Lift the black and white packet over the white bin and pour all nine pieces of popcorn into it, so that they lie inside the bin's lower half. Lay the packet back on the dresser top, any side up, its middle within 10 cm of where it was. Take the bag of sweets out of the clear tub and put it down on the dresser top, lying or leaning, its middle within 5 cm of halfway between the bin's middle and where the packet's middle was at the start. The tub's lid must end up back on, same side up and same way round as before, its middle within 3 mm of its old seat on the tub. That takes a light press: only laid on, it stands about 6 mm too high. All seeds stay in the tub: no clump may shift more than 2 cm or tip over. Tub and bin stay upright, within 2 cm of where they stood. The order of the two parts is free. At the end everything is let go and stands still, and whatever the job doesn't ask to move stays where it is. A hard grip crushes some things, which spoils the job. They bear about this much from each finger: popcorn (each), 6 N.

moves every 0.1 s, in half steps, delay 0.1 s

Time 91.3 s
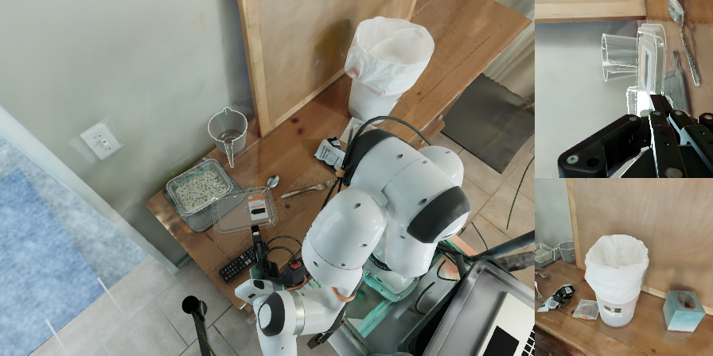C564 R481741329479520596506598481002e553633310

R424466524504472499498
R418468532504470499498
R406468543504466499498
R426470540504474499498
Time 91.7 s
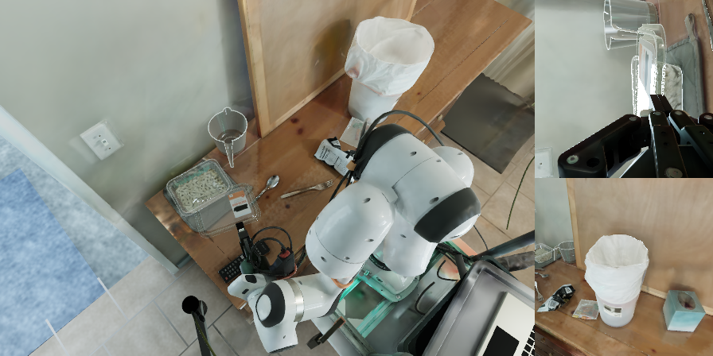C564 R470739333466520592508598481002e556631311

R438472551506478501498
R443476562507478500498
R439478574508478502498
R453480563507482500498
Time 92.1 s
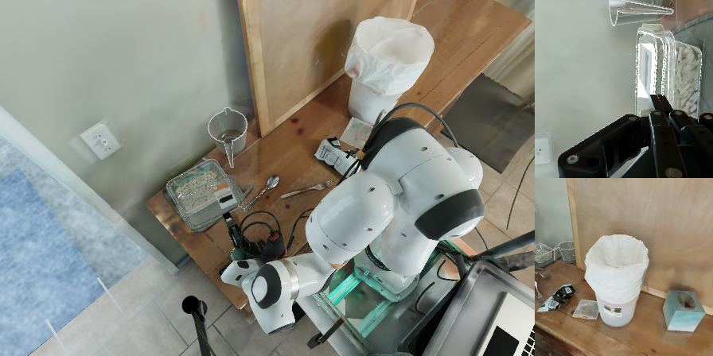C564 R462738341457519588510598483002e559630312

R458486564506486501498
R462490559506486501498
R462490559507486503498
R467492555505488504498
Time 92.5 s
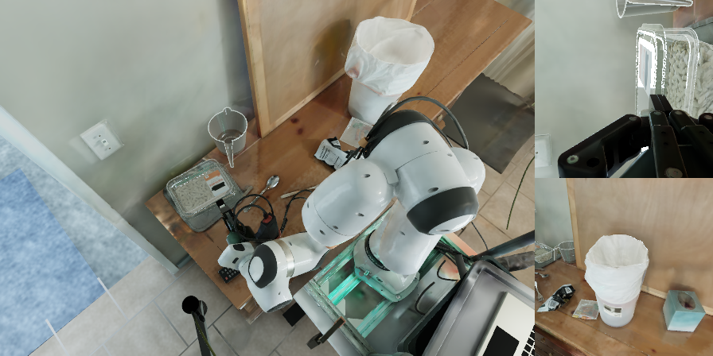C564 R457738351453518586511598486002e559630315

R471494543502490503498
R476506525501492504498
R479512512501494504498
R483518504501494504498
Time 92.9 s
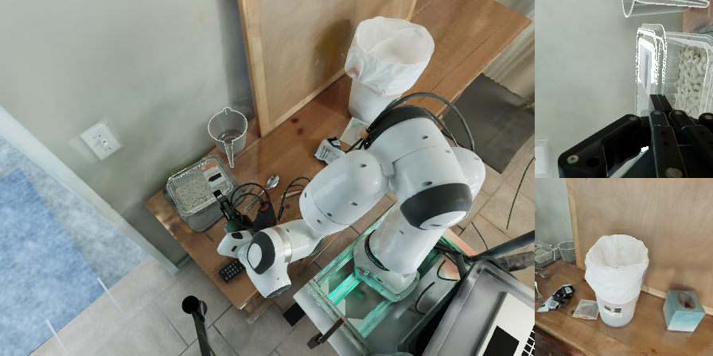C564 R456738356451517585512599487002e558630317

R482522502501494504498
R482520505501496504498
R483518507502496506498
R483516507504498507498
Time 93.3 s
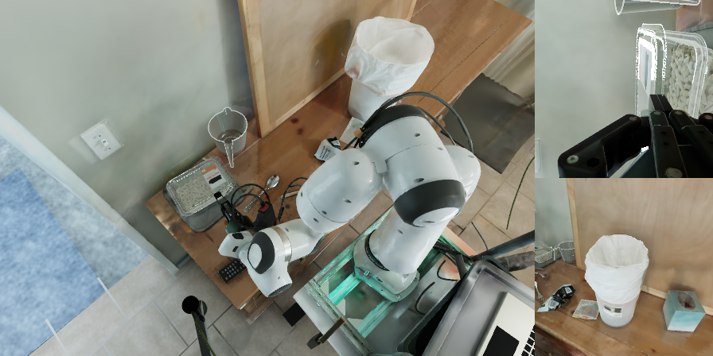C564 R456742356450519585513598486002e556631318

R481510508504498507498
R482504505504498507498
R481500503503498508498
R478494503503498508498
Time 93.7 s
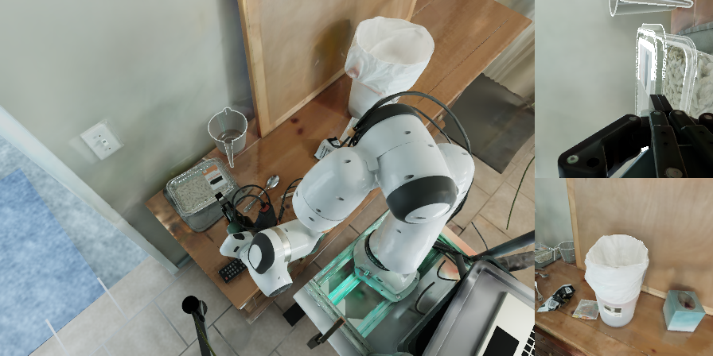C564 R456744357450518585513598486002e554632320

R478492503503498508498
R478492503503496508498
R481494501502498506498
R487498502
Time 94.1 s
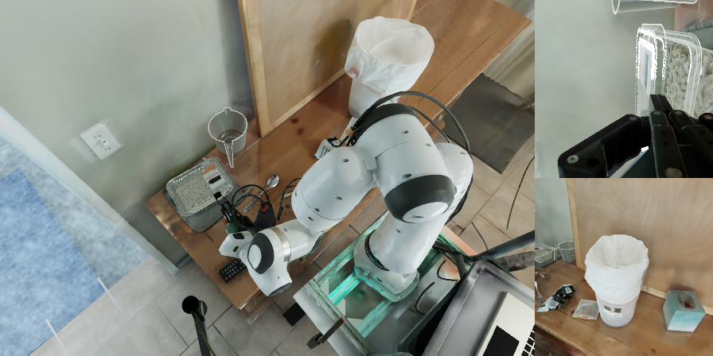C564 R454743357449516584511599488002e553632320

R492500498
R496500498
hold
hold
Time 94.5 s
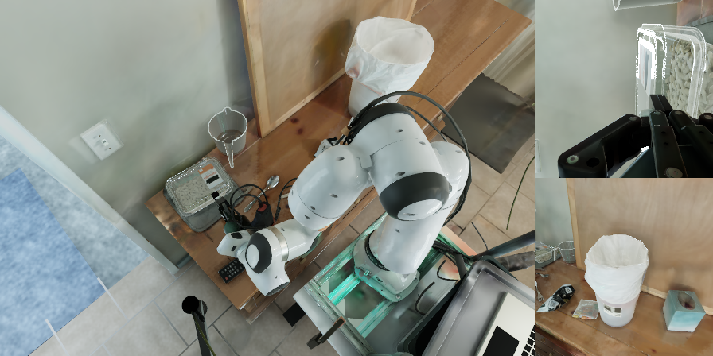C564 R453743357449516584510599487002e552633321

hold
hold
hold
hold
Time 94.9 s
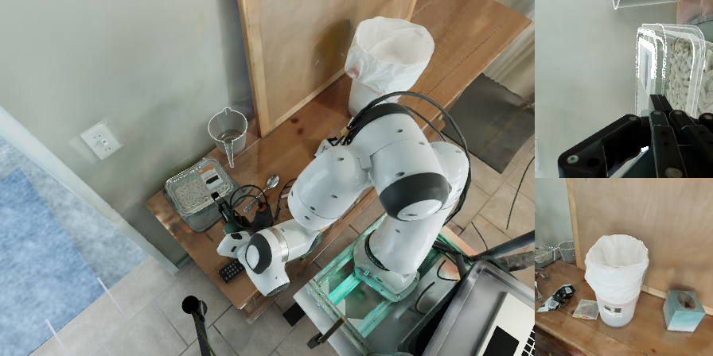C564 R453743357449516584510599488002e552633321

hold
hold
hold
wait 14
R501512497
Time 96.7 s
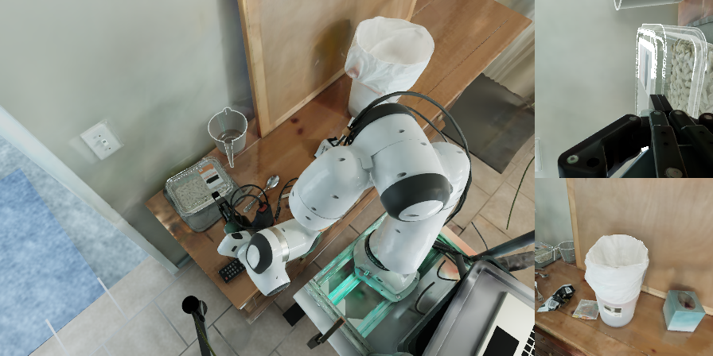C564 R453743357449515584510599488002e552633321

R501520497502502499498
R501530497
R499540498
R497548499
R494548502
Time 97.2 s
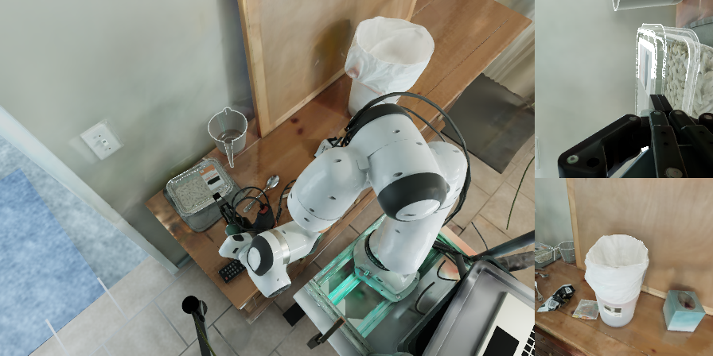C564 R455745356449515585510599489002e550634322

R491540501
R487536502
R484536501
R484540501
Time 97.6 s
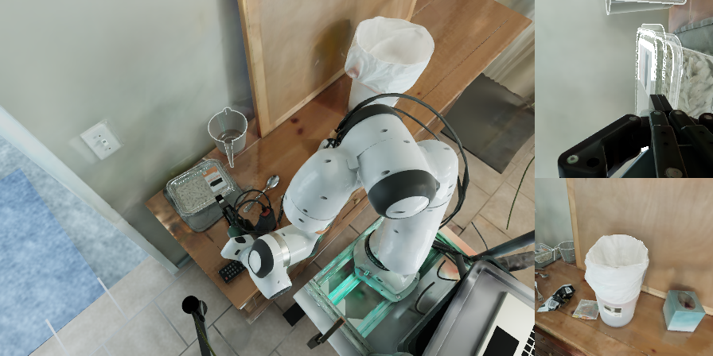C564 R455748357449514585509599490002e547635323

R484540501
R486538500
R486538500
R486536500495500496498
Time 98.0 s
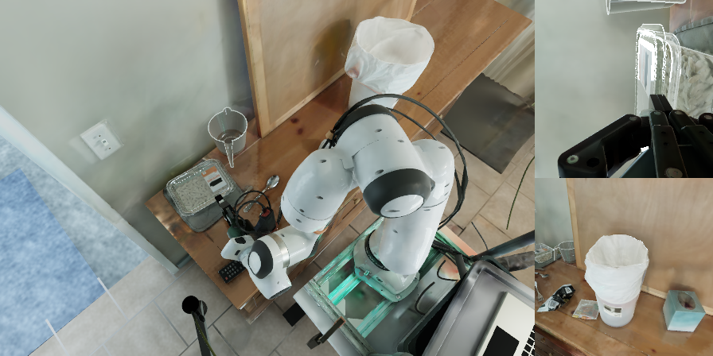C564 R455748357449513585508599490002e546636324

R485536503495500496498
R483536504495500496498
R486536504495500496498
R491536504495500496498
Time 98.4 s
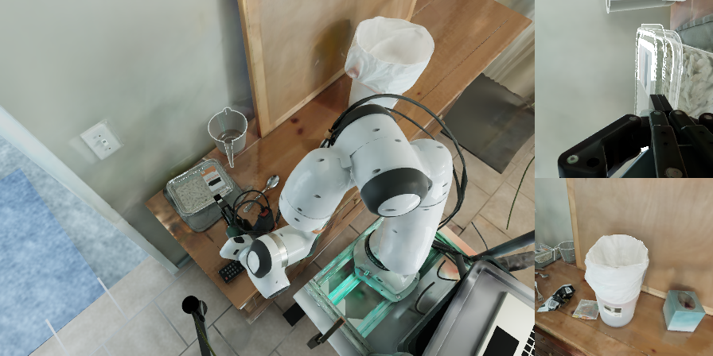C564 R454749358449512585508599490002e545636324

R493534500495500496498
R494534499495500496498
R494534499494500494498
R494534499494500494498
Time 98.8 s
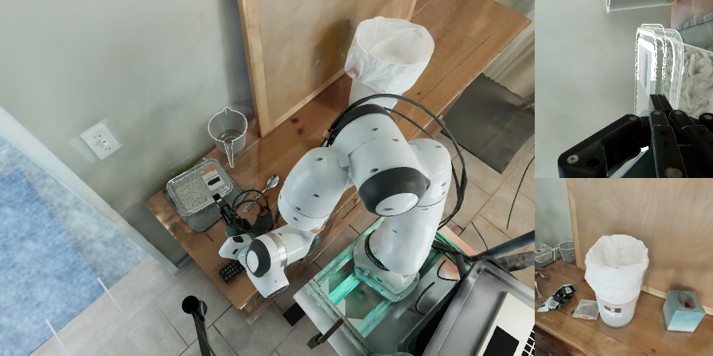C564 R453749358449512585508599490002e544637325

R496532501495500496498
R498528501495500496498
R500518500
R501504502
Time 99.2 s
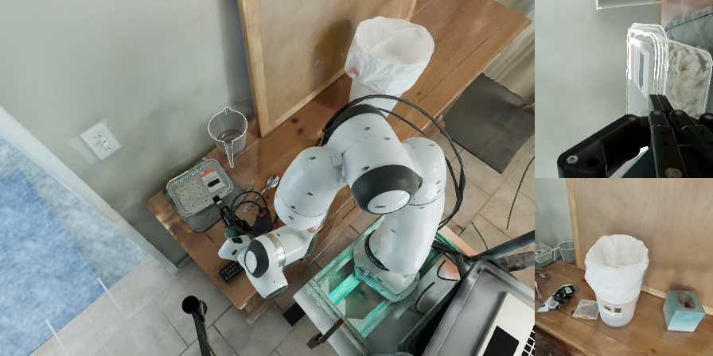C564 R453753358449515585510599489003e542638326

hold
hold
R501502502499500498519
R501502502499500498519
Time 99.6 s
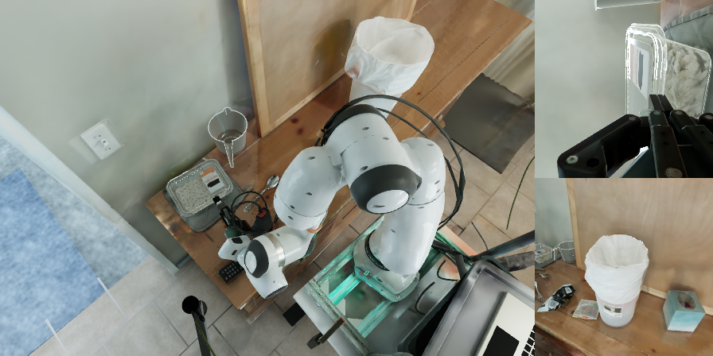C564 R453753358449515585510599489004e542639326

R501500502499500498518
R498492504500500500508
R496484505
R498484504
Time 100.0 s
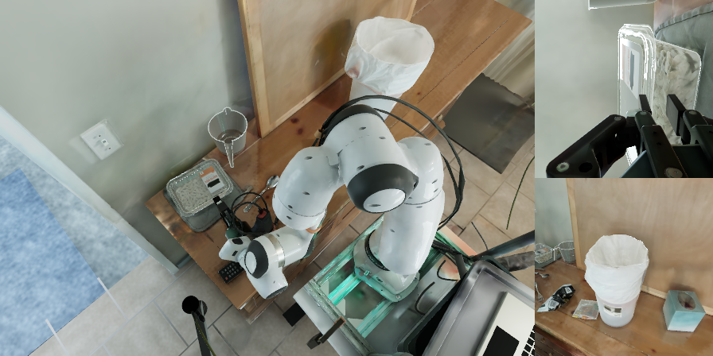C564 R453755357450516585511599488022e541639327

R498484504
R499484503
R498486501
R500486500
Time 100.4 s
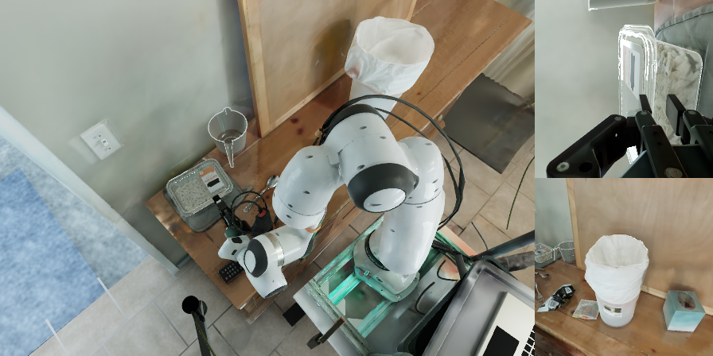C564 R453755358450517585510599487022e541639327

R501488497
R499490496
R501494494
R502496496
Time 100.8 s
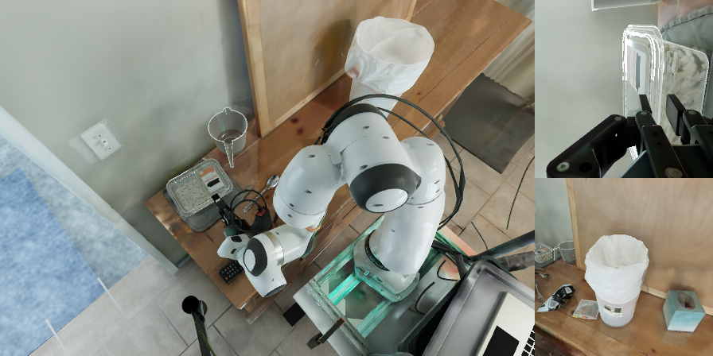C564 R452753358450516585510599487022e542639327

R504498495
R505500497
hold
hold
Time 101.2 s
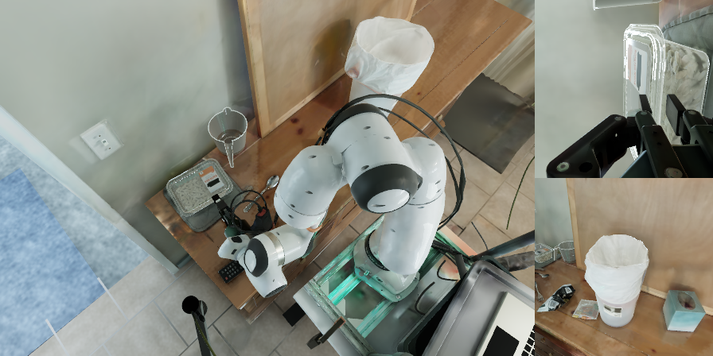C564 R453753358449516585510599488022e542638326

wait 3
R509494482497500499500
R520490465496500498500
R524474460484502491512
R526458463473504484512
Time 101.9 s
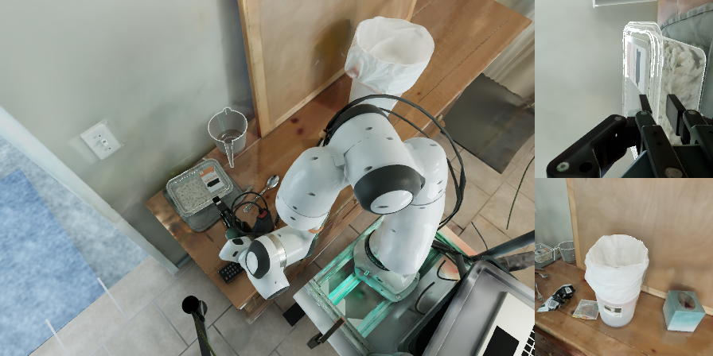C564 R454753354449518584512598486024e546636324

R522438476465504480506
R520424487464504478500
R522418493464504478500
R523422492465502480500
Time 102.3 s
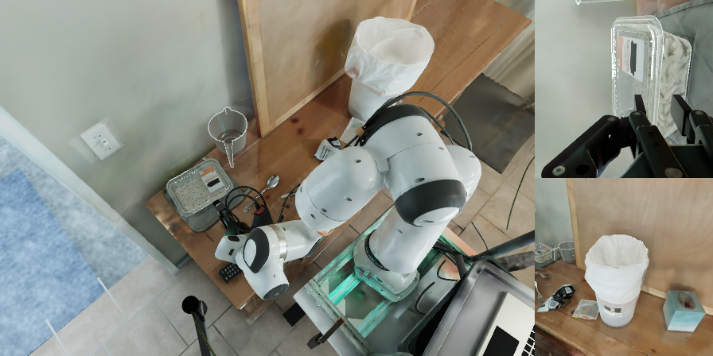C564 R455746349454540579524591467030e561630315

R520444494475502488500
R516466502487502494500
R514490507493504497500
R513506508495504496500
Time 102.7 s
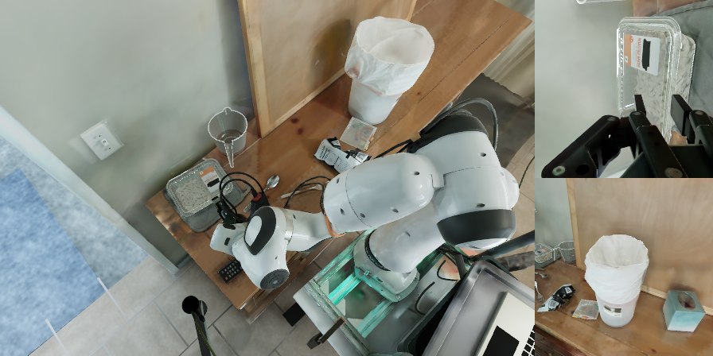C564 R457738348455549575528587460030e574627308

R508510509493506497500
R504508509493506497500
R501504509496504498500
R499502506
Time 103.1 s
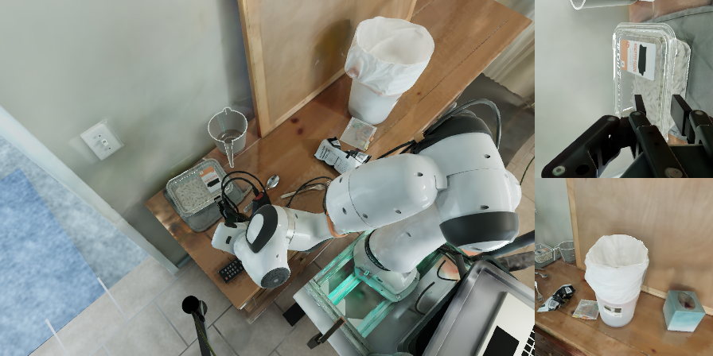C564 R458739349457551575528586458030e574627307

R496500501
R494500499
R494500499
R494500499
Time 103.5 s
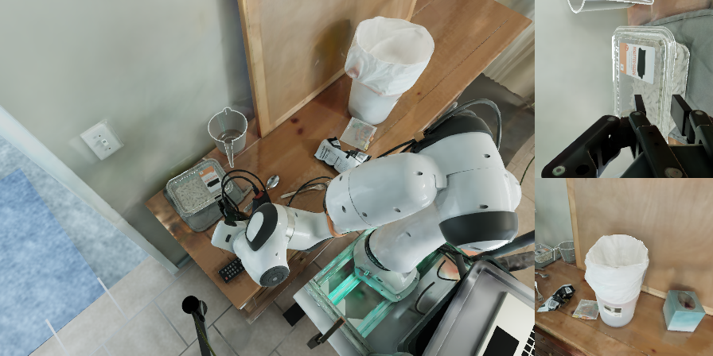C564 R458739349457551575528586458030e574627307

R496500498
hold
hold
hold
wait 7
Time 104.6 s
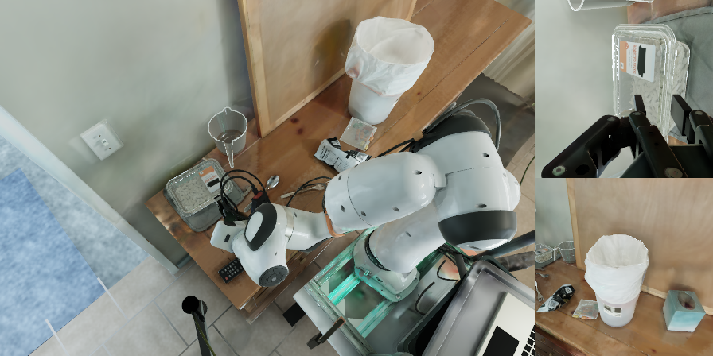C564 R458739349457551574529586457030e574627308

hold
hold
hold
hold
